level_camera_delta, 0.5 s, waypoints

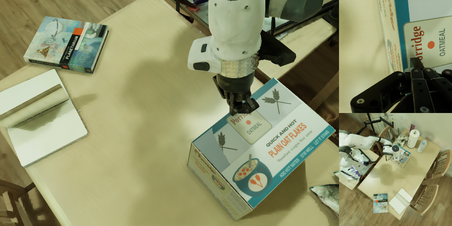R 154 615 319, 17 98 -11, 53 -19 -83, 0. Camera 833, 0 89 45, 100 0 0

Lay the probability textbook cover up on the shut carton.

R361516684454523453501
